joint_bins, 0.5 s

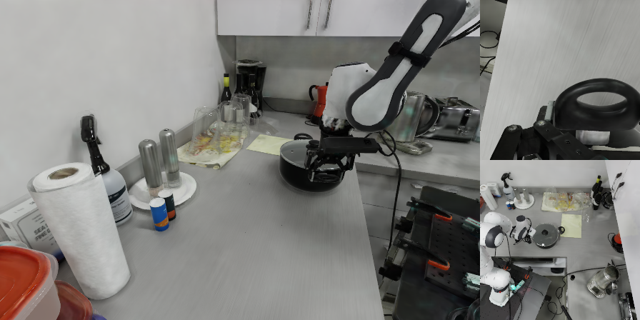R joints 7 11 -7 -149 0 161 52, 437 1 90, 0 0 -100, 78 62 0, 82. Camera 255 647 491, 56 -68 -47, -77 -64 1

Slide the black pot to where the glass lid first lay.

145 127 136 126 124 128 156 121
